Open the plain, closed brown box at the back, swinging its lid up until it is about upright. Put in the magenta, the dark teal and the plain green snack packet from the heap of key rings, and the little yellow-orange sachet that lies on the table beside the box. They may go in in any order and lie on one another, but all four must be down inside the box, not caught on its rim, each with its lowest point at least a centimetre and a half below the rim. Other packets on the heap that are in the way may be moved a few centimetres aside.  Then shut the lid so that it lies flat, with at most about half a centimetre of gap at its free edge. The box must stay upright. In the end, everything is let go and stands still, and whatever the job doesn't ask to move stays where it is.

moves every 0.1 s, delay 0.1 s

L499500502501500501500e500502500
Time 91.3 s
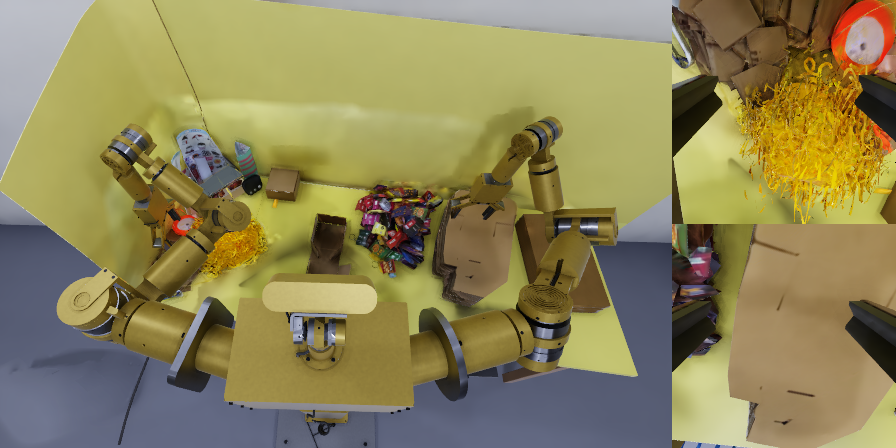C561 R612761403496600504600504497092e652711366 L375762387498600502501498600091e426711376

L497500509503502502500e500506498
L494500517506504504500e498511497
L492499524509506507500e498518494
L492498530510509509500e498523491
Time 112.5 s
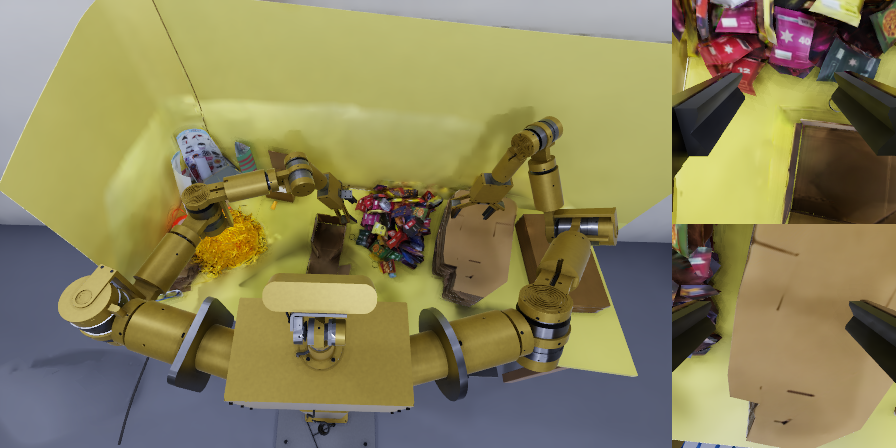C561 R612761403496600504600504497092e652711366 L522777418547588511496515401065e416698380

L502501499e501499500
hold
hold
hold
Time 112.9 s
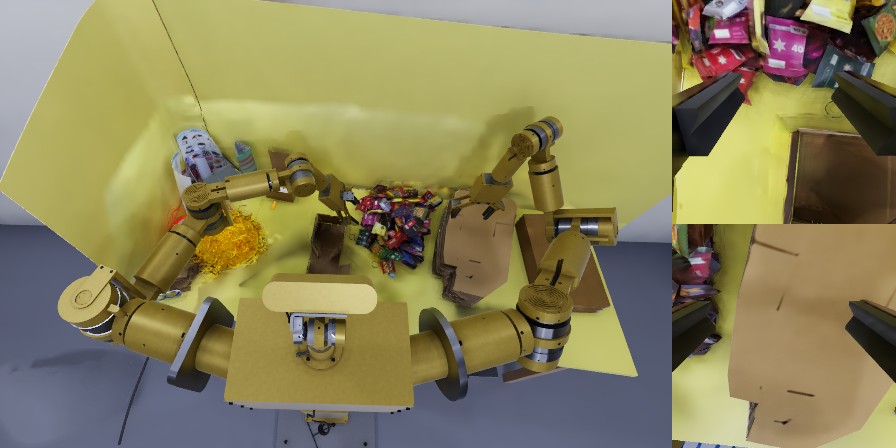C561 R612761403496600504600504497092e652711366 L523777417548587510494515401065e416698380

hold
L502504500
L505509500500499500500
L506511500500498500496
L507511499
L506511500500499501500
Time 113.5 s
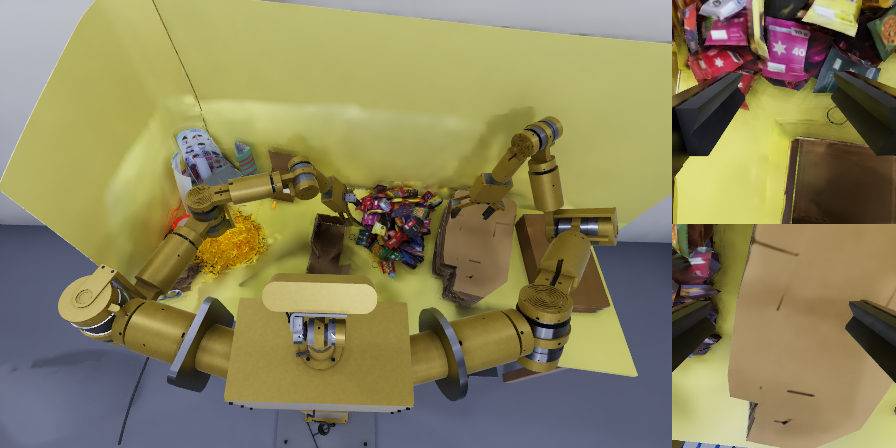C561 R612761403496600504600504497092e652711366 L526780418548587511495515401063e418699379

L506511500
L506511500
L506511500
L506511500
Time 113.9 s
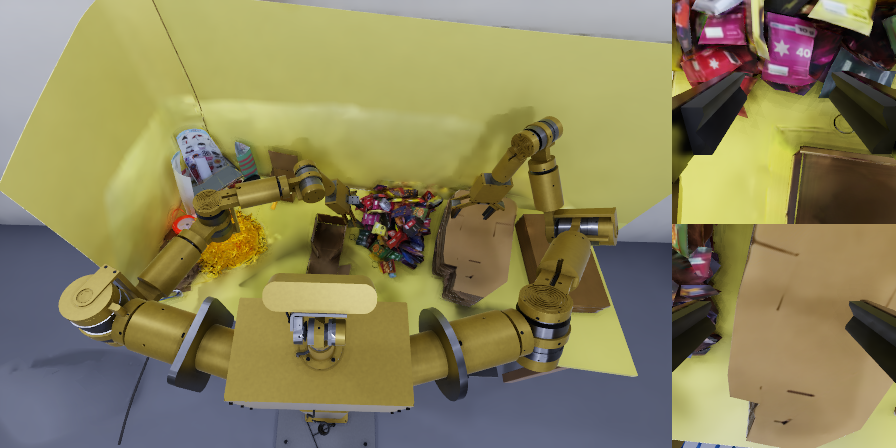C561 R612761403496600504600504497092e652711366 L528784419547587512496516401062e423701377

L506511500
L505509500
L504507500
L504507500e504498498
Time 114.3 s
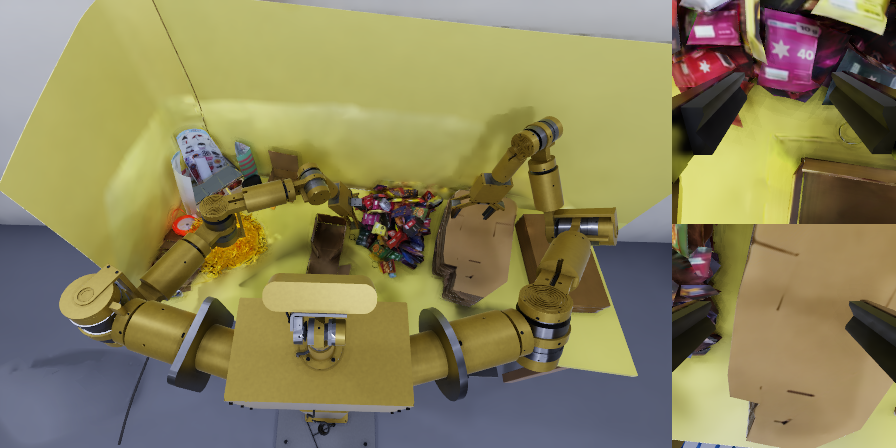C561 R612761403496600504600504497092e652711366 L530788419547587512496516401062e426702374

L504507500e504498498
L501503502
hold
L500500500500500500474
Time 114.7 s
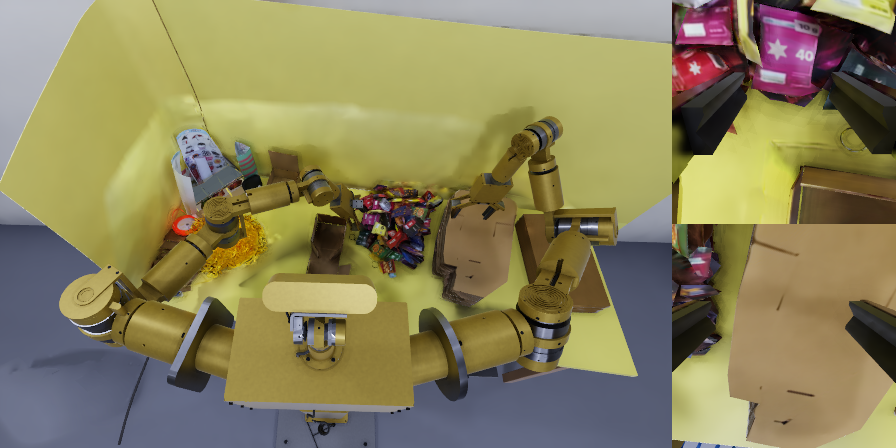C561 R612761403496600504600504497092e652711366 L531791419547588512496515401062e429702373

L499500500500500500474
L499500500500500500485
L500500500500500500491
L500500500500500500491
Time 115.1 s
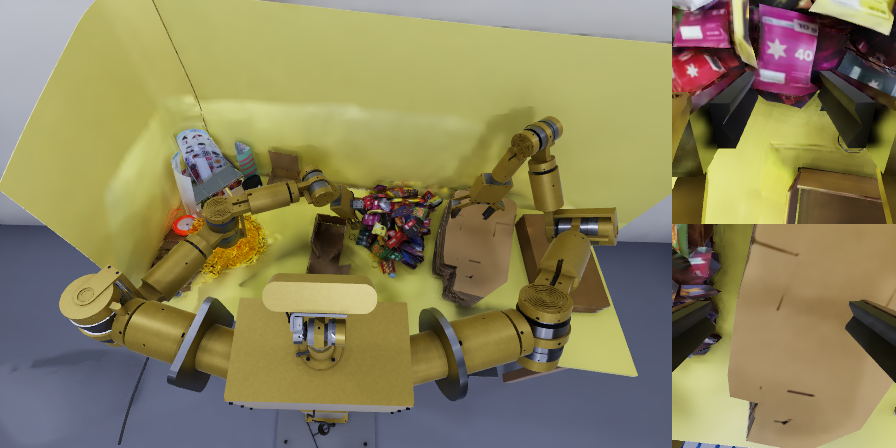C561 R612761403496600504600504497092e652711366 L531791418547587511496515401046e428702373

L500500500500500500491
L495497499
L491494498
L489492500
L490490501
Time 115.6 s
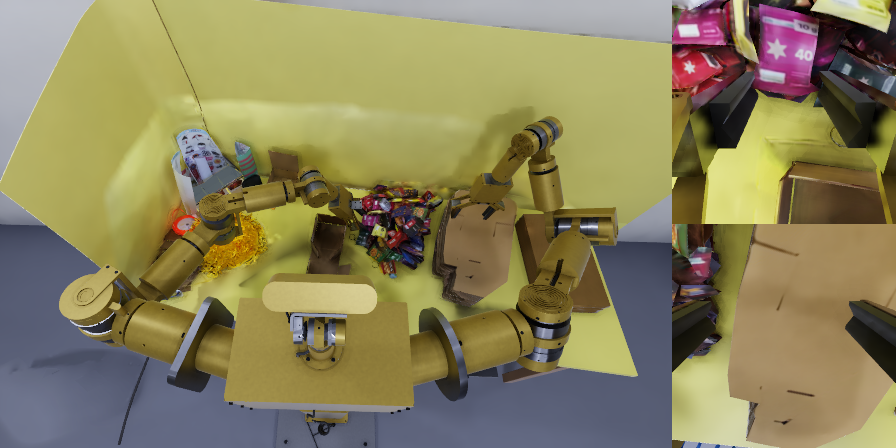C561 R612761403496600504600504497092e652711366 L530789417547587511496515401046e425701375

L494488501
L497487502
L498486502
L499486501
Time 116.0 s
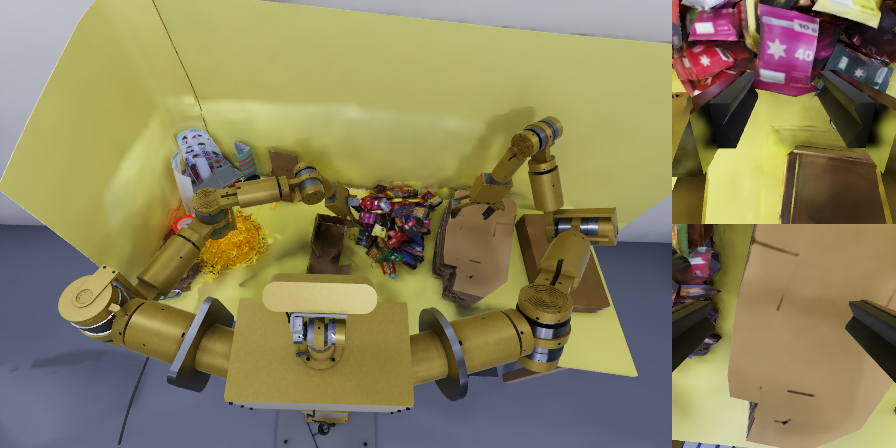C561 R612761403496600504600504497092e652711366 L527785418547588511495515401046e422699377

L499486501
L499486501
L499486501
L499486501
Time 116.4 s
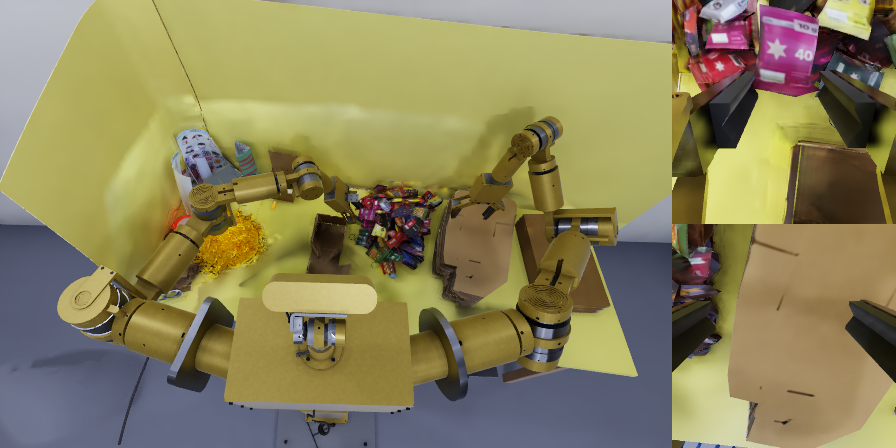C561 R612761403496600504600504497092e652711366 L527779418547588512495516401046e421696378

L499486502
L499486502
L499492501
L500498501
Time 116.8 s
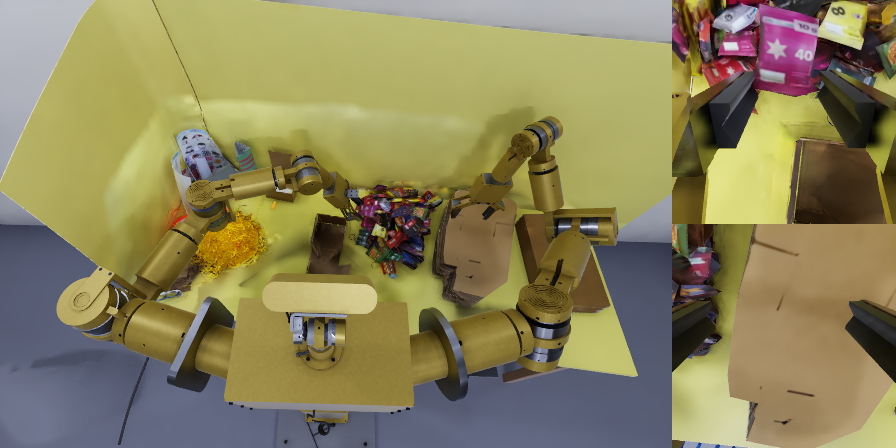C561 R612761403496600504600504497092e652711366 L526774418547588512495516401046e420693379

hold
Le498496501
Le497496501
hold
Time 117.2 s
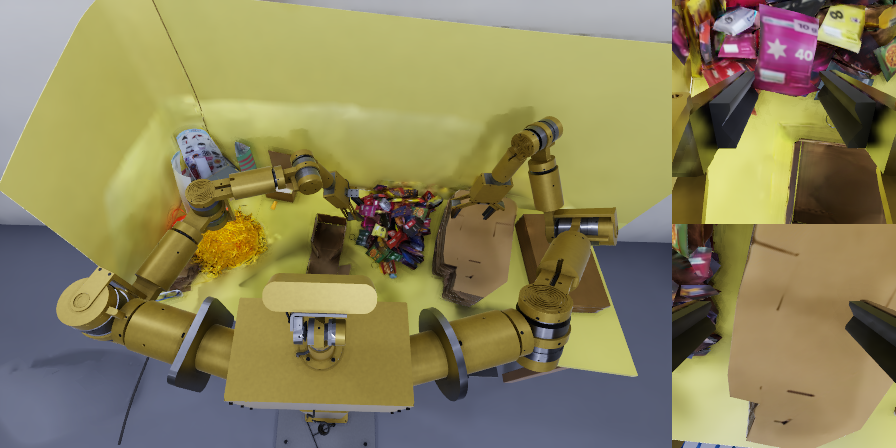C561 R612761403496600504600504497092e652711366 L526774418547587511496515401046e420692379

hold
hold
L497500502500498500490e496499502
L488502508499494501490e493499503
L477504517497489502490e491499504
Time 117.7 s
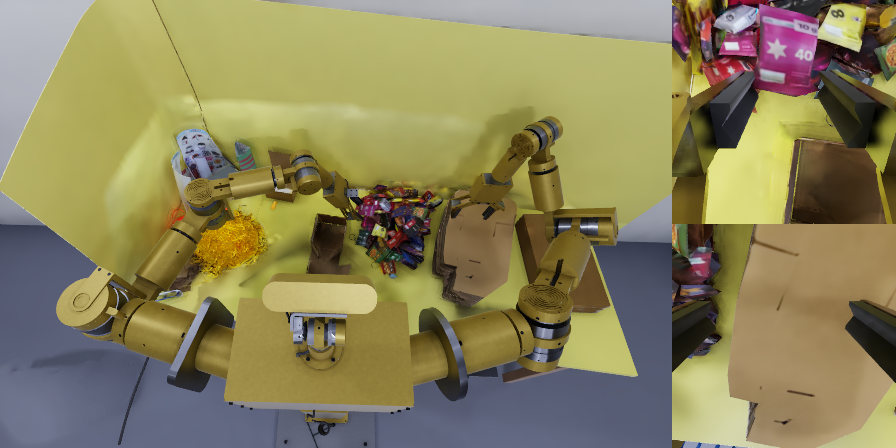C561 R612761403496600504600504497092e652711366 L525774418547588512498514401046e419692379

L466505524495484503490e488499505
L457506529495479503490e484498506
L449506534495475503490e480498507
L442506536495473504490e479498507
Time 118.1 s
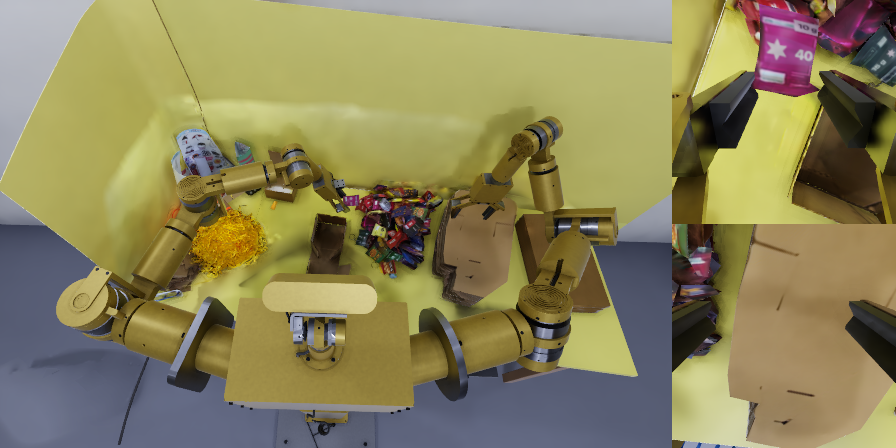C561 R612761403496600504600504497092e652711366 L510776429539591517525508404046e414691382

L438505536495471504490e479498506
L435504533496470503490e477498506
L434503531497470502490e475498506
L436502528497472502490e477498504
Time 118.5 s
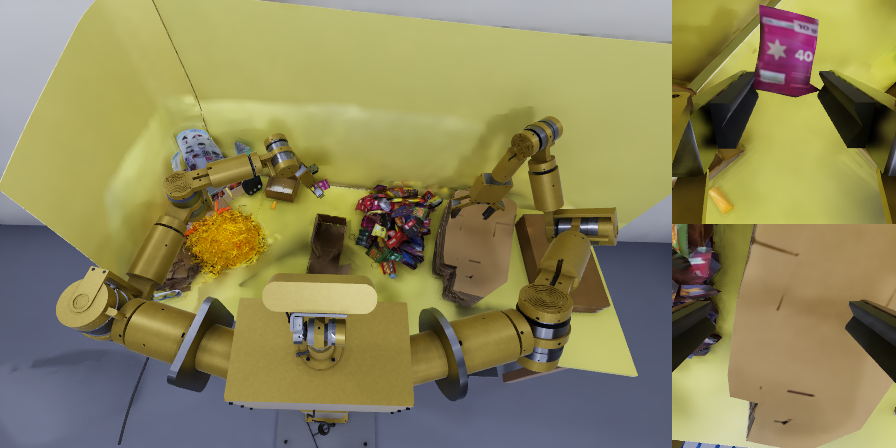C561 R612761403496600504600504497092e652711366 L484778445524594525565504424046e405691384

L440501523498474502490e480498503
L447499519499476502490e482499503
L455499515499480501490e485499502
L468500510500486500490e488499501
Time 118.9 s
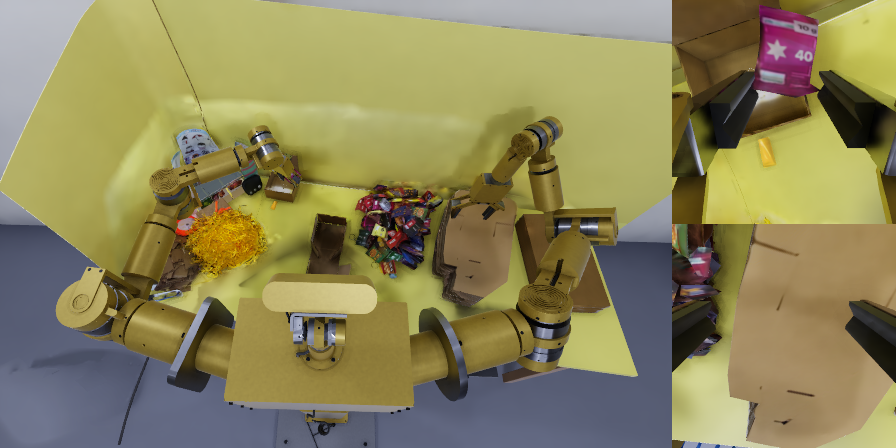C561 R612761403496600504600504497092e652711366 L460779454510595529589504454046e397690386

L480500506500492501490e492499501
L493500502e498499500
hold
hold
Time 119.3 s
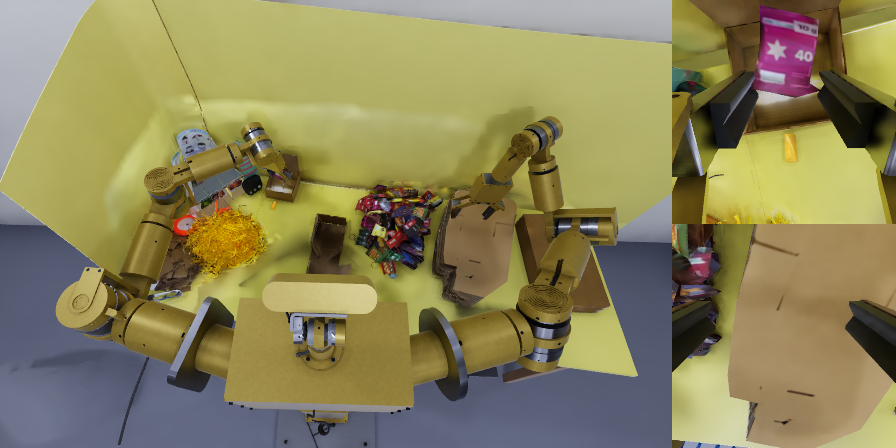C561 R612761403496600504600504497092e652711366 L452779457506595530593505464046e394690386

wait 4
L500505500
L500511500500501499490
L499513499
L498513499
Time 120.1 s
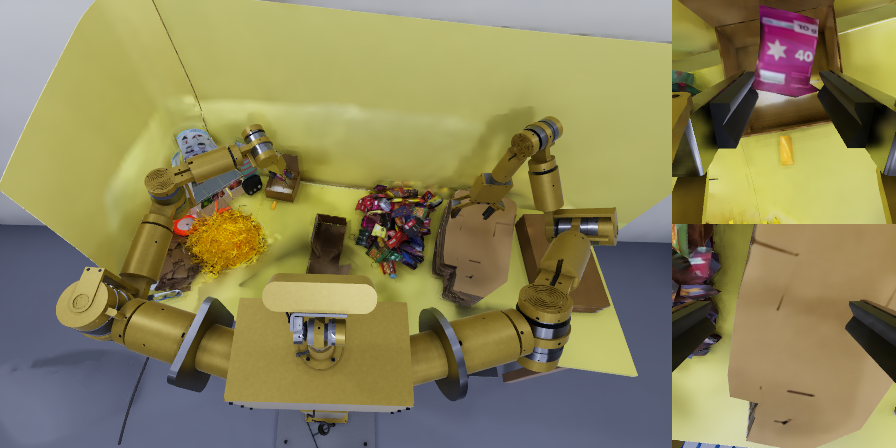C561 R612761403496600504600504497092e652711366 L453781457507595530593505463046e394691386

L500513500
L500514500
L500514499
L499514499
